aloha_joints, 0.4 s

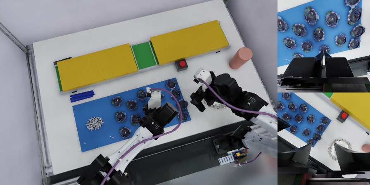R joints 28 57 46 -36 -5 -5, 235 -172 148, 57 39 -72, 57 -82 0, 87. L joints -61 90 57 -32 -22 -45, 203 35 67, 52 -15 -84, -20 -98 5, 2. Camera 44 151 1052, 28 -8 -96, -27 -96 0
[-1.057, 1.569, 0.995, -0.555, -0.375, -0.780, 0.02, 0.482, 0.989, 0.798, -0.621, -0.085, -0.091, 0.99]

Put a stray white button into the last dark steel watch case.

[-1.159, 1.669, 1.080, -0.385, -0.474, -0.615, 0.00, 0.486, 0.991, 0.798, -0.559, -0.095, -0.094, 0.99]
